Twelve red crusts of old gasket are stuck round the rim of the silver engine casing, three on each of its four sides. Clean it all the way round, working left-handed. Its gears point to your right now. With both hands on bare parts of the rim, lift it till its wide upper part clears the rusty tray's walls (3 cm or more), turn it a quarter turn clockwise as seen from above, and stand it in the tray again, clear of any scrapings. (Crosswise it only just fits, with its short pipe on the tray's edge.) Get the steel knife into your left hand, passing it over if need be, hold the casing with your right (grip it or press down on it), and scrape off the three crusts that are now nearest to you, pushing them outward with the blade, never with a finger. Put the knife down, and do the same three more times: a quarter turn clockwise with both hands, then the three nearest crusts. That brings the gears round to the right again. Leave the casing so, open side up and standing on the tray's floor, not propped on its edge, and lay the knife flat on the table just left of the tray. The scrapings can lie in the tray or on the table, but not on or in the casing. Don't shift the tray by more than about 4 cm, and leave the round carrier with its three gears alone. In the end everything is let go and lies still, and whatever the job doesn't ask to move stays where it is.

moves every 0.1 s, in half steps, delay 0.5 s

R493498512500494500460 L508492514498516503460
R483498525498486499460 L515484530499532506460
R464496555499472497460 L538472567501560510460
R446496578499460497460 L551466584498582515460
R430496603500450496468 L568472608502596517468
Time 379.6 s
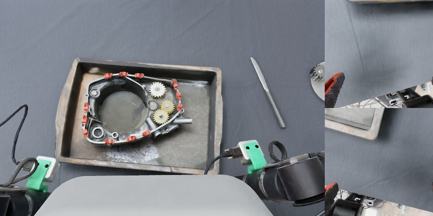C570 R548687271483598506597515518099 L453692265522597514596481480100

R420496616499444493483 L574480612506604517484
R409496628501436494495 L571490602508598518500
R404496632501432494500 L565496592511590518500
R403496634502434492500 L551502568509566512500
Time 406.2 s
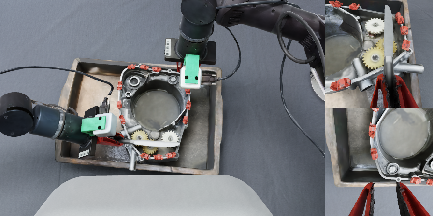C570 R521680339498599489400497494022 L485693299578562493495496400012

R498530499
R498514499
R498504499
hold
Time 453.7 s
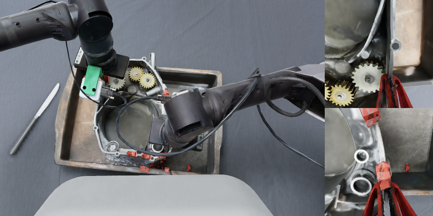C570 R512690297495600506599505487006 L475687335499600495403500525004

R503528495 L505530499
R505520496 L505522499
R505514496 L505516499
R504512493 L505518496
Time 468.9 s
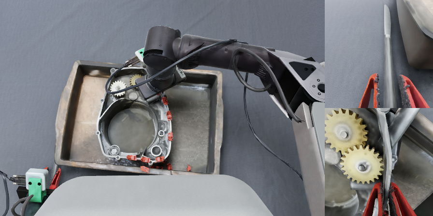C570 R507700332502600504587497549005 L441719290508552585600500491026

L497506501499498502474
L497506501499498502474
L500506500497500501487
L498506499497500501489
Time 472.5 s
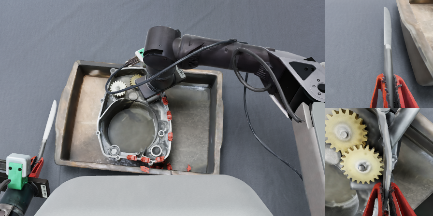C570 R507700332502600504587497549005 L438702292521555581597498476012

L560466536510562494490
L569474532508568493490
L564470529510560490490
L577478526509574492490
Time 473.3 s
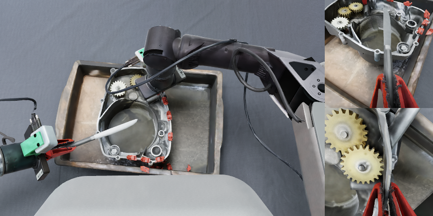C570 R507700332502600504587497549005 L461691297581553527531500405012

L511514501505510503490
L500506496505506503490
L499504495505504503490
L499502495505504503490
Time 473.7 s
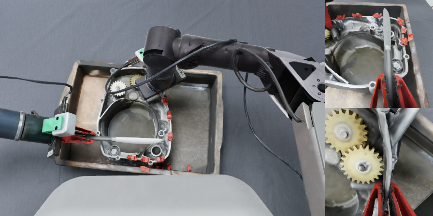C570 R507700332502600504587497549005 L473692301588547490488502401012

L499502495505506503490
L499502495505506503490
L499500495505504503490
L499500497506504501490
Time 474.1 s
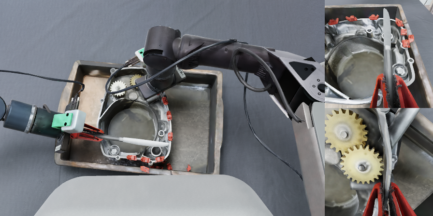C570 R507700332502600504587497549005 L474693302587548488486502401012

hold
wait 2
L499502497
L499506497
L497510498
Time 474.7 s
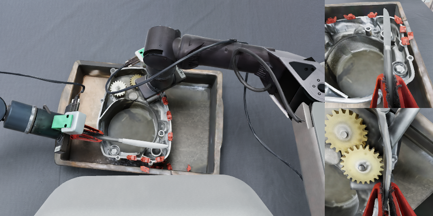C570 R507700332502600504587497549005 L474694302586549488484504401012

L497516498501502503490
L497516498
L496514500
L499508502
L500506500
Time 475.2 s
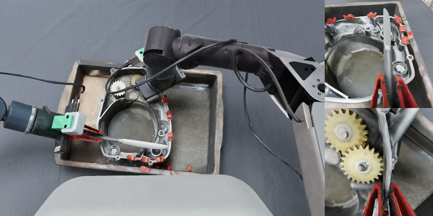C570 R507700332502600504587497549005 L474694301586549488483505402012

hold
hold
L500502496
L499502493
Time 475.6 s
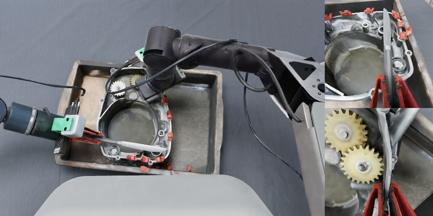C570 R507700332502600504587497549005 L473696301586550487482505402012

L497502485
L495502476
L492502470
L490504469
L492504470
L491504472
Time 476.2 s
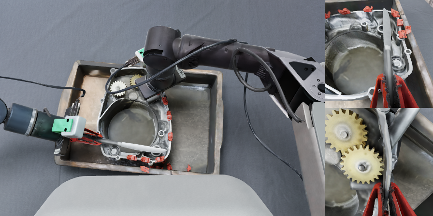C570 R507700332502600504587497549005 L473697299586550487482505402012

L493498480
L494492490
L497478498
L497466501
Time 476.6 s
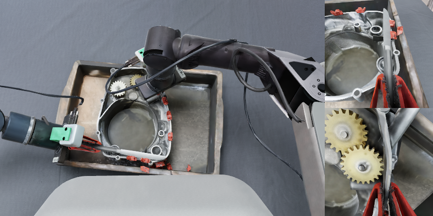C570 R507700332502600504587497549005 L472697294586550487482505402012

L497464505
L497468505
L497480505
L498490503
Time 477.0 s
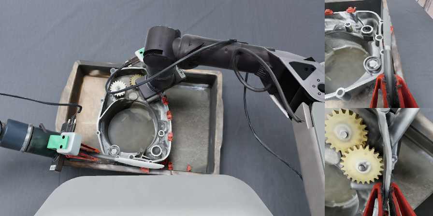C570 R507700332502600504587497549005 L472695291586550486482504402012

L498496503
L496496502
L496496502
L498498503
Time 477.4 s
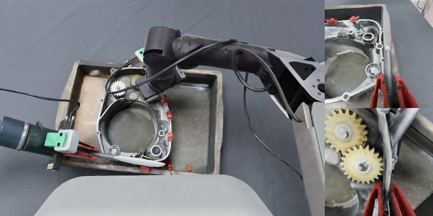C570 R507700332502600504587497549005 L472690291586550487482504402012

hold
hold
hold
L484500507500488500490
L467500513499476502490
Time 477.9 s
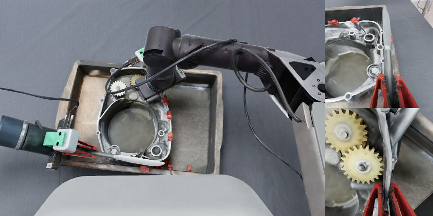C570 R507700332502600504587497549005 L471690292586550487483505402012

L429502528497450501490
L401504536496432500490
L371508541496416500490
L358508543497408501490
L372516535495424504490
L410510525500444500490
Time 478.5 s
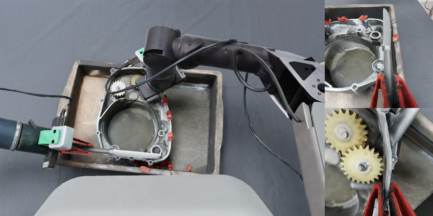C570 R507700332502600504587497549005 L464689297587549507506504400012

L403514530503434499490
L418506527505442496490
L400532535505430496490
L385554545507418495490
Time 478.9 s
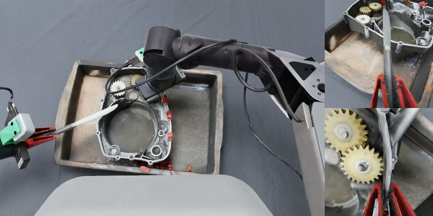C570 R507700332502600504587497549005 L442691305572552545553500415012

L401580540511428493490
L427596532512446491490
L461608517511468493490
L494612499505490496490
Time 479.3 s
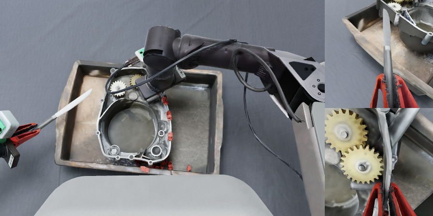C570 R507700332502600504587497549005 L434694307562555557568500427012

L510588490
L508562493
L505536496
L502522497
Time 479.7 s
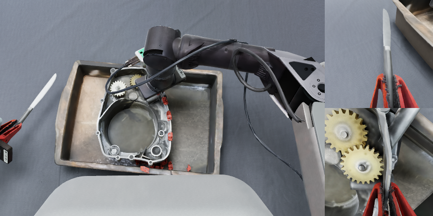C570 R507700332502600504587497549005 L420707314541550577588500453012

L502510497499500502519
L500508496497500501519
L500508496498500499515
L501506498
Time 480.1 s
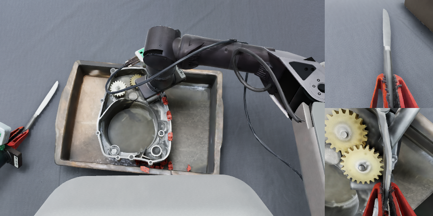C570 R507700332502600504587497549005 L421720313541550576588500453012

L499506497
L502504497
L499504497
hold
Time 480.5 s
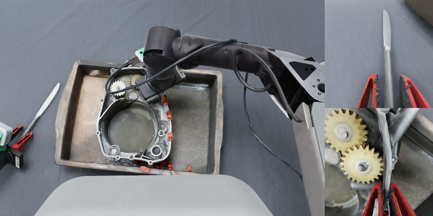C570 R507700332502600504587497549005 L421720313541550576588499453029

hold
hold
hold
hold
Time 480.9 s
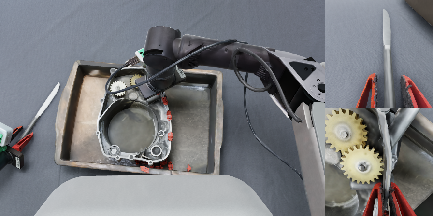C570 R507700332502600504587497549005 L421721312541550576588499453029

hold
L500488500
L500474500
L513444498494494503500
L521418496489488507500
L558390492473476507500
L584384481459464511500
L627374471447458509500
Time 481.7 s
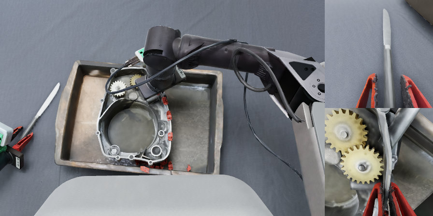C570 R507700332502600504587497549005 L421720312541551576588499453029

L658372470440458505500
L674382473435460493500
L683388482438470483500
L650442487447468488493
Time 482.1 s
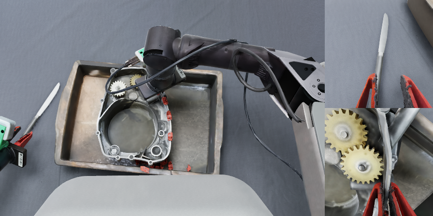C570 R507700332502600504587497549005 L429704307516574565597499477029

L621486490456462500493
L588526483468474500495
L562538489480488495500
L526534492489494496500
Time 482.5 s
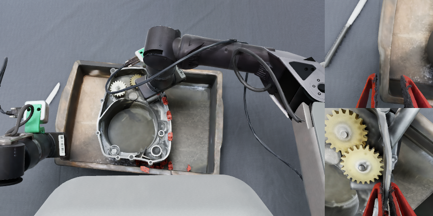C570 R507700332502600504587497549005 L455688298506596528599491508029

L507522495
L503506499
hold
hold
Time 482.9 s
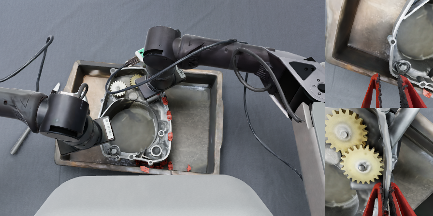C570 R507700332502600504587497549005 L472691296504600505595495531022

hold
L502504504
L502508504
L503518502
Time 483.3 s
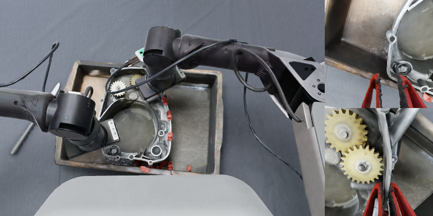C570 R507700332502600504587497549005 L473693296504600503595495532022

L503526502
L504530500
L503532499
L501528498
L499526497
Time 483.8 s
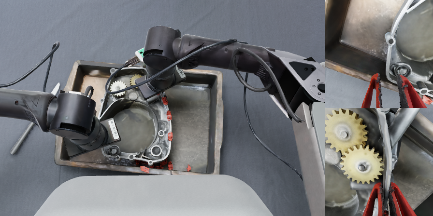C570 R507700332502600504587497549005 L473695297504600504595495532022

L501516498
L501508498
L501502498500500500478
L500500500500500500478
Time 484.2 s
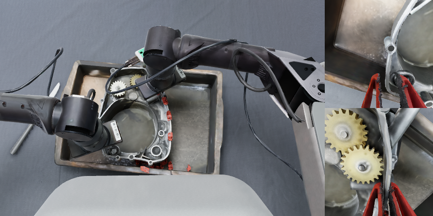C570 R507700332502600504587497549005 L473700297504600504595495532022

L500500500500500500491
hold
hold
hold
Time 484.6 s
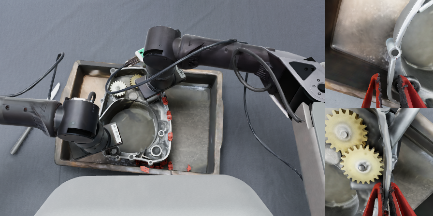C570 R507700332502600504587497549005 L473702296504600504595495532010

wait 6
R502494501 L500492500
R500486500 L500486500
R501470503 L501472498
R501456503 L500456500
R502442504 L501442505
R502430513 L501436514507502499497
R503430518508502498496 L499438522510504499497
R504436516507504499496 L497444521507506499497
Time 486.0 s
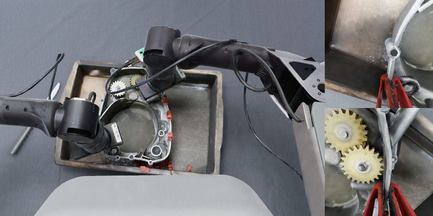C570 R507700331501600503587497549005 L474702296505600503594495533004

R513454505505516499496 L490458529507518499497
R521464500505526499496 L486470536507528499497
R527472493504538498496 L480478551505540499497
R531474486503548499496 L480478560505550499497
